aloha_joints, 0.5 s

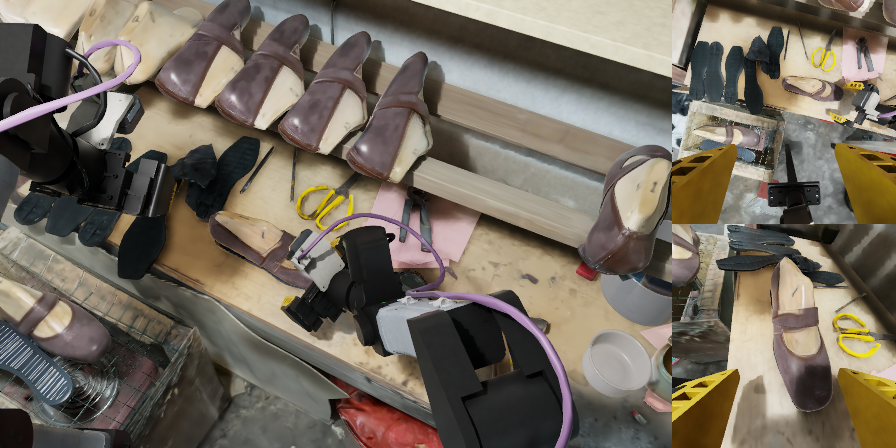R joints 32 108 50 21 -22 -29, 361 66 65, 43 70 -57, 90 -40 20, 93. L joints 12 77 97 -82 7 10, 279 269 314, 47 -3 -88, -1 -100 3, 93. Camera -78 -79 814, 59 14 -80, 24 -97 1
[0.205, 1.345, 1.685, -1.433, 0.122, 0.180, 1.00, 0.559, 1.887, 0.870, 0.362, -0.376, -0.511, 1.00]

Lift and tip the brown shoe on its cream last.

[0.205, 1.345, 1.685, -1.433, 0.122, 0.180, 1.00, 0.541, 1.993, 0.980, 0.416, -0.468, -0.575, 1.00]
